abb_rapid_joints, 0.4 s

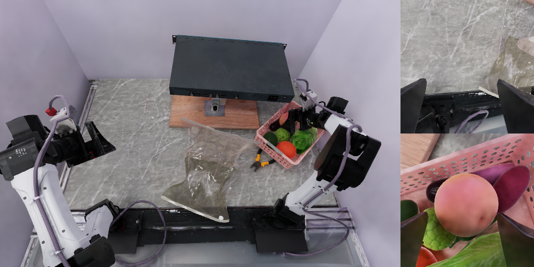R joints -30 102 66 -22 -42 -40, 395 -426 94, 68 37 -63, 42 -90 -8, 87. L joints 30 52 70 -78 33 6, 175 304 260, 64 -27 -72, 11 -90 43, 88. Camera -122 9 855, 52 -3 -86, -2 -100 2
T_ROB_R: MoveAbsJ [-30.2,102.4,66.3,-21.8,-41.6,-40.4], vmax, fine, tool0;
T_ROB_R: g_MoveTo 87.5;
T_ROB_L: MoveAbsJ [30.5,52.0,69.9,-78.4,33.5,5.8], vmax, fine, tool0;
T_ROB_L: g_MoveTo 87.9;

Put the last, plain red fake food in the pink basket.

T_ROB_R: MoveAbsJ [-38.6,71.0,50.9,-19.9,-40.0,-28.1], vmax, fine, tool0;
T_ROB_R: g_MoveTo 88.4;
T_ROB_L: g_MoveTo 88.2;
